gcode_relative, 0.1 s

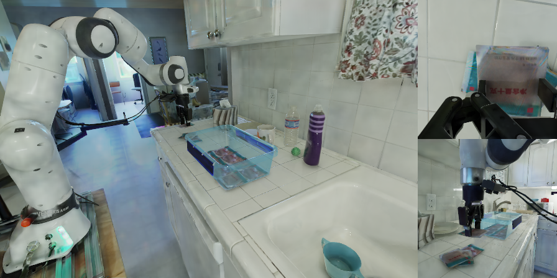R 593 279 94, -1 -5 -100, -2 100 -5, 64. Camera 156 -695 438, 47 79 -38, 84 -53 -7

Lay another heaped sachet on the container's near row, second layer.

G91 G1 X-0.4 Y0.3 Z0.1 A0.0 B0.0 C0.0 S54.6
